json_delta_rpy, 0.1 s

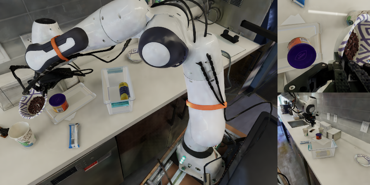R 632 304 206, 14 31 -94, 13 94 33, 7. Camera -82 464 854, 44 -51 -74, -76 -65 -1

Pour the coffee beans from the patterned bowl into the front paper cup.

{"arm": {"position": {"x": 0.2, "y": 0.3, "z": 0.0}, "rotation": {"roll": -0.1, "pitch": -0.1, "yaw": 0.1}}}
